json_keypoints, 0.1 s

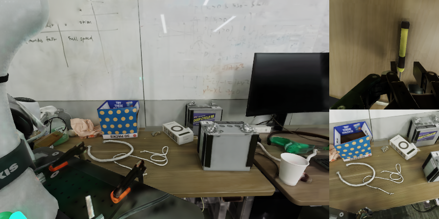R 169 515 33, -12 18 -98, -86 -52 1, 32. Camera -10 -283 492, 85 43 -31, 44 -90 -1
{"arm": {"points": [183.6, 493.8, 150.3, 191.6, 528.3, 32.8, 147.3, 501.6, 33.3]}}

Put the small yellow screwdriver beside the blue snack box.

{"arm": {"points": [184.8, 496.0, 130.6, 193.3, 531.8, 13.5, 148.6, 505.1, 13.6]}}
